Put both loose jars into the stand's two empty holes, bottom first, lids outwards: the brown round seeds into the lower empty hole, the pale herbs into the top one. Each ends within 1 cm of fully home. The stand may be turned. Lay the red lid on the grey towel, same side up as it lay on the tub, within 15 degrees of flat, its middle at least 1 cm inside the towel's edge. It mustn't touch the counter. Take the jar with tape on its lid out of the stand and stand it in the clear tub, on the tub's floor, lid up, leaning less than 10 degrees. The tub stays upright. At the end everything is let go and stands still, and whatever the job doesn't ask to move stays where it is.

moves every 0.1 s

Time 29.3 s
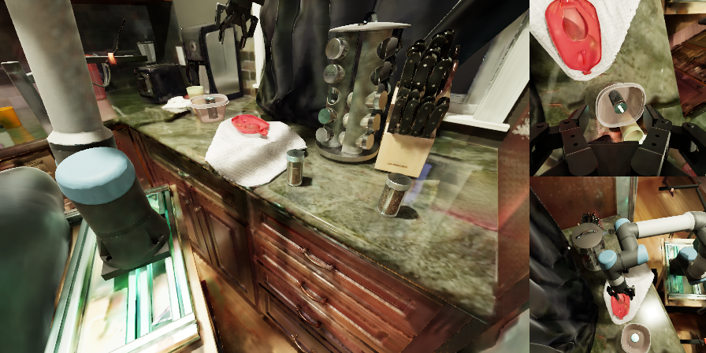C535 R476513465466593513410472465062

R643460463487538490500
R643460447487540489500
R636462433487540490500
R624464422488539490500
R608468417490537491500
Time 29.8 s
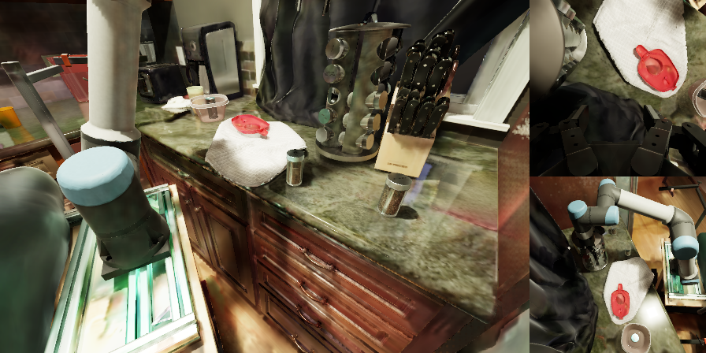C535 R537494437490599508405488529062

R589473418491533492500
R569479426492528494500
R549486441494521496500
R529493463496513497500
R513499484498506499500
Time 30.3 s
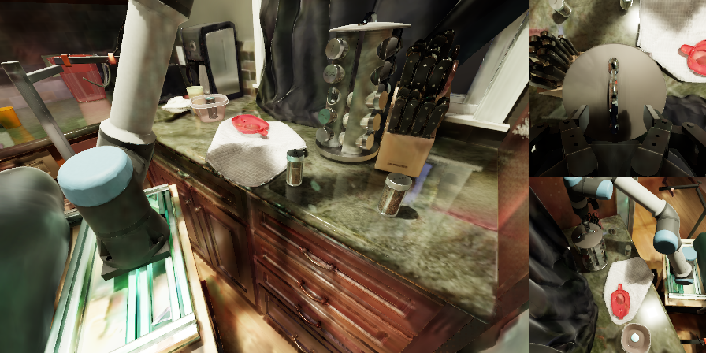C535 R562485410500600500421500561062

R504501496
R502502500
R502503500
R502503500
R501503500
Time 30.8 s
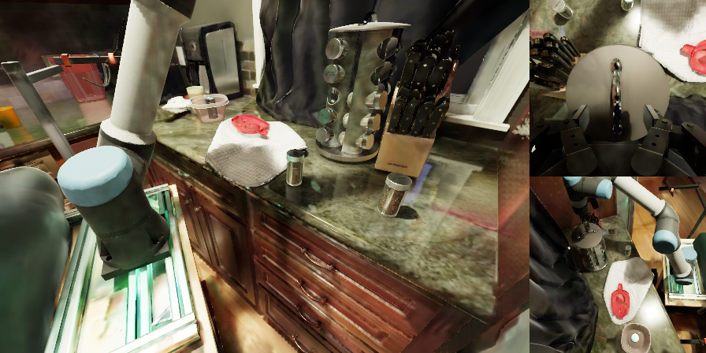C535 R562485410500600500422500562062

hold
hold
hold
hold
R502507501
R503524503
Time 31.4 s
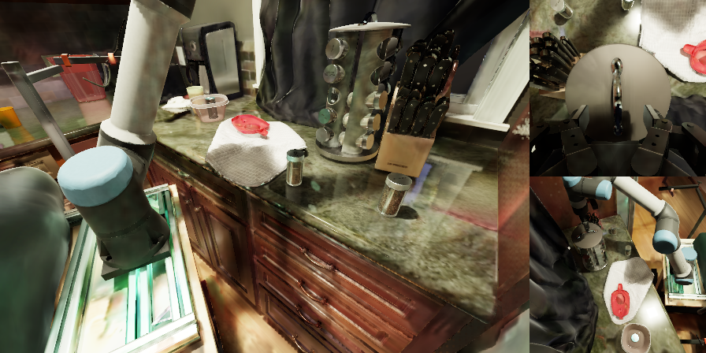C535 R563488410500600500422500562062

R502540503
R499538503
R498520501
R498503501
R499497500
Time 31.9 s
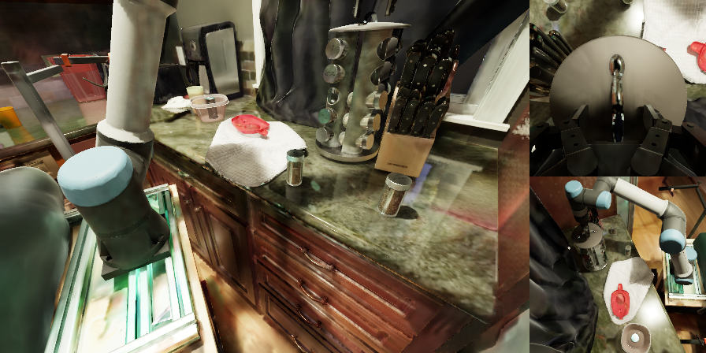C535 R564499411500600500422500562062

R499497500
R499498500
R498498500
hold
hold
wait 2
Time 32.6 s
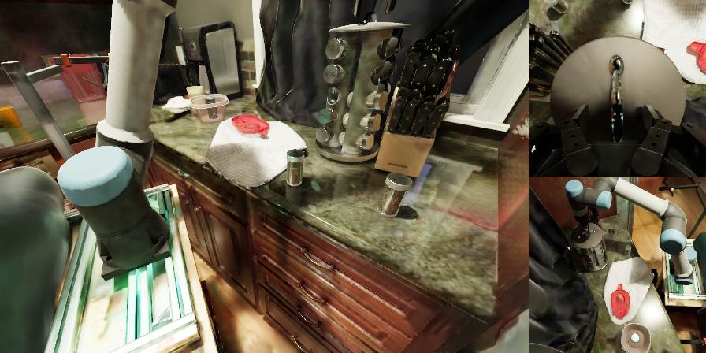C535 R563498411500600500422500562062

R500500500500500500460
R500500500500500500460
R500500500500500500460
R500500500500500500460
R500500500500500500468
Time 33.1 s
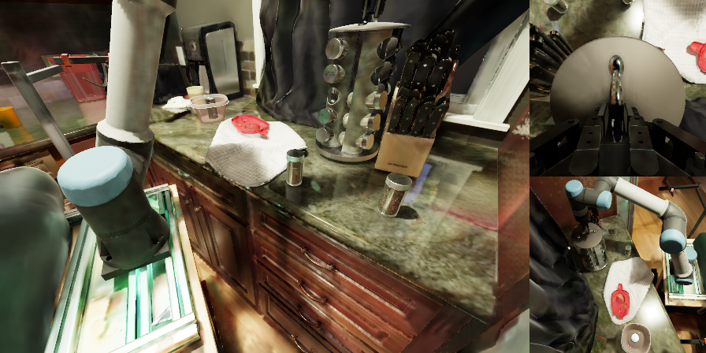C535 R563498411500600500422500562016

R500500500500500500481
R500500500500500500487
R500500500500500500487
R500500500500500500487
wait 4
R500500500500494500490
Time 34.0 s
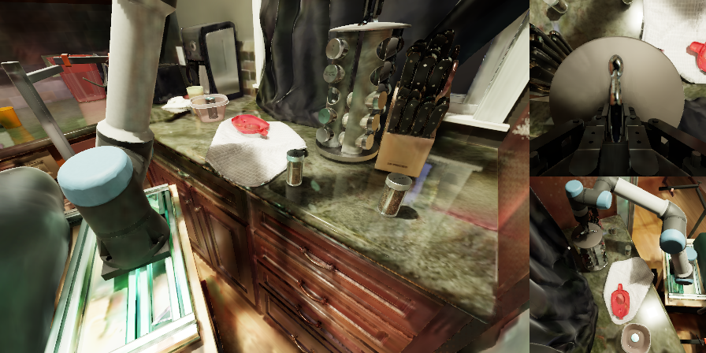C535 R563498411500600500421500562013

R501500500500488500490
R501500500500478500490
R501500501500474500490
R501500501500469500490
R501500501500468500490
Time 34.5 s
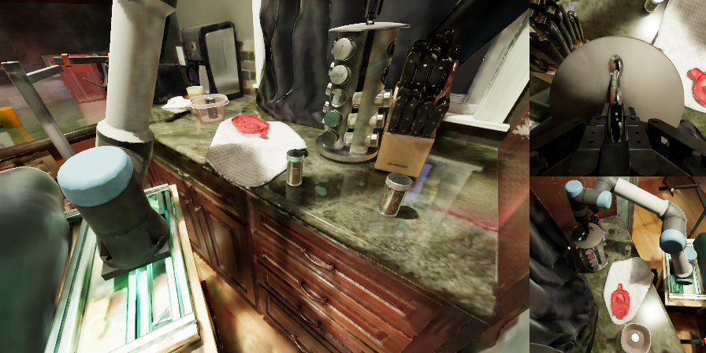C535 R563498411500600500404500529013

R501500501500467500490
R501500501500467500490
R501501501500467500490
R502500501500467500490
R502500501500464500490
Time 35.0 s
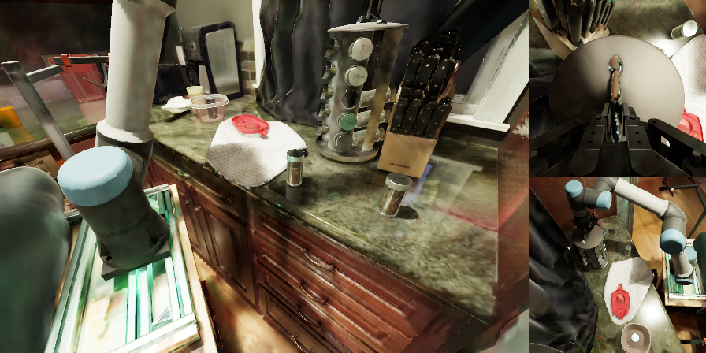C535 R563498411500600500403500476013

R502501501500460500490
R501501501500453500490
R501501501500450500490
R501501501500448500490
R501501501500449500490
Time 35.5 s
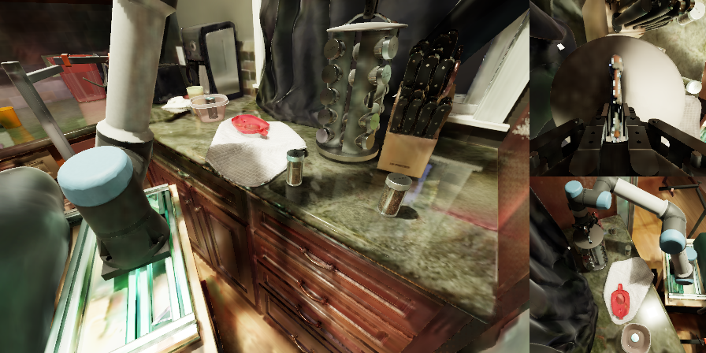C535 R562498412500600500446500416013

R501501500500450500490
R501501500500450500490
R500500500501454500490
R500500500501457500490
R501500500500459500490
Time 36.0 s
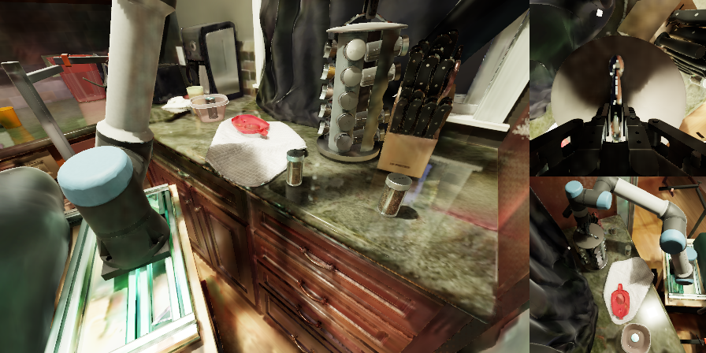C535 R562498412499600500517500402013

R501500499500459499490
R501500499500455499490
R500500499501451500490
R501500500500448500490
R501500500500449500490
